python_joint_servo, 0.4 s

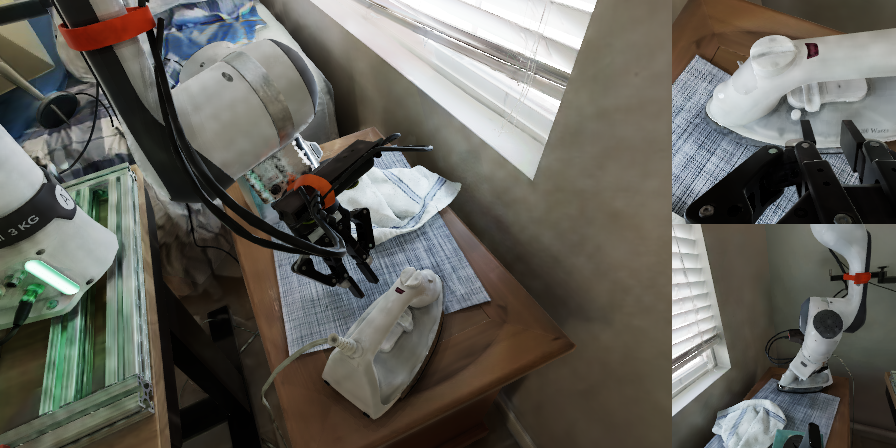R joints -20 24 -3 -146 -129 151 -5, 378 -215 105, 26 -55 -80, -93 -36 -5, 26. Camera 273 -488 551, 19 65 -74, 91 -40 -12
arm.servo_j([-0.352, 0.426, -0.054, -2.545, -2.255, 2.632, -0.089])
arm.gripper.move(0.026)

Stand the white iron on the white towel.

arm.servo_j([-0.380, 0.336, -0.115, -2.543, -1.835, 2.813, -0.236])
